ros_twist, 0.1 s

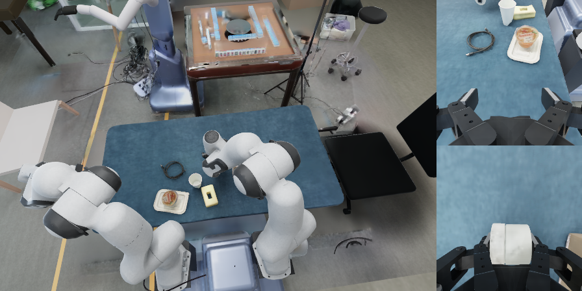R 502 -15 67, 18 -2 -98, 3 -100 2, 44. L 348 547 197, 1 -71 -71, -100 -2 0, 85. Camera -101 -3 1233, 50 -3 -86, -11 -99 -3

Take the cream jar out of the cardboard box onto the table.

right_twist: {linear: {x: -0.001, y: 0.000, z: -0.005}, angular: {x: 0.00, y: 0.00, z: 0.00}}
right_gripper: {position: 0.034}
left_twist: {linear: {x: 0.000, y: 0.000, z: 0.000}, angular: {x: 0.00, y: 0.00, z: 0.00}}
left_gripper: {position: 0.085}
